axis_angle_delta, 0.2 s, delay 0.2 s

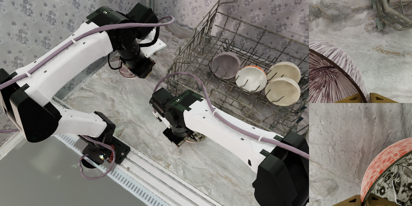R 157 68 59, 22 -7 -97, 94 -26 23, 3. L 221 270 208, 37 -3 -93, -23 -97 -6, 5. Camera -127 9 706, 45 28 -85, 54 -84 1

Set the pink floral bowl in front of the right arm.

right position: -4.5 -1.8 6.5; rotation: -0.24 0.82 0.53 3.3; gripper: 0.0
left position: -6.3 -0.3 -10.2; rotation: 0.50 0.59 -0.64 27.1; gripper: 0.0
